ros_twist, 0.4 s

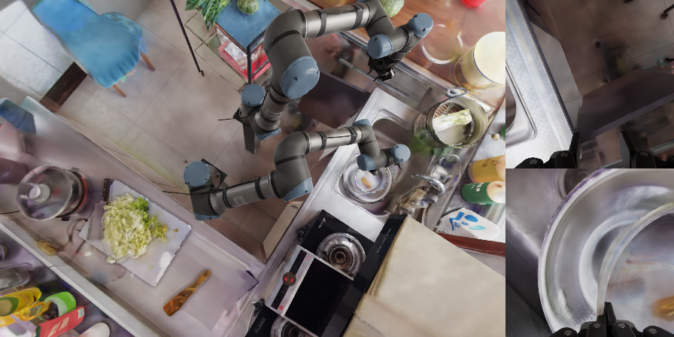R 669 324 635, 0 0 -100, 76 -65 0, 4. L 410 610 887, 0 0 -100, -94 34 0, 40. Camera 281 -199 1888, -9 13 -99, 83 56 0

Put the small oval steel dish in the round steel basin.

right_twist: {linear: {x: 0.003, y: 0.004, z: -0.053}, angular: {x: 0.00, y: 0.00, z: 0.00}}
right_gripper: {position: 0.000}
left_twist: {linear: {x: 0.000, y: 0.000, z: 0.000}, angular: {x: 0.00, y: 0.00, z: 0.00}}
left_gripper: {position: 0.040}
